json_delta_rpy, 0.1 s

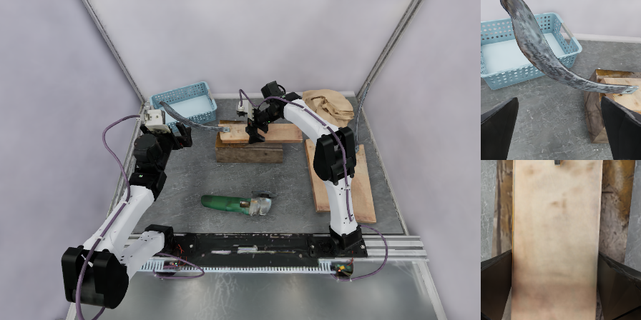R 435 0 118, 4 73 -69, 100 -2 4, 81. L 360 263 246, 99 -8 -11, -6 -99 13, 86. Camera -113 13 855, 49 3 -87, 1 -100 -3

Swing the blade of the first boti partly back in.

{"right": {"rotation": {"roll": 0.3, "pitch": 0.0, "yaw": 0.0}, "grip": 0.46}, "left": {"position": {"x": 2.8, "y": 2.0, "z": -0.1}, "rotation": {"roll": -0.5, "pitch": -0.1, "yaw": 0.6}}}
